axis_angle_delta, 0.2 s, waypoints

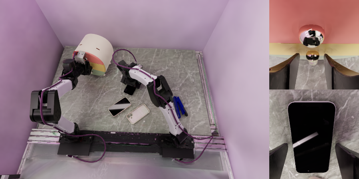R 381 -14 21, 35 -15 -93, -38 -93 1, 89. L 446 286 138, 89 -24 -38, -25 -97 1, 45. Camera -162 -49 974, 47 1 -88, 4 -100 1

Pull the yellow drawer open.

right position: 0.0 -0.1 0.0; rotation: -0.22 0.96 0.17 0.6; gripper: 9.0
left rotation: 0.13 0.48 -0.87 0.4; gripper: 0.5
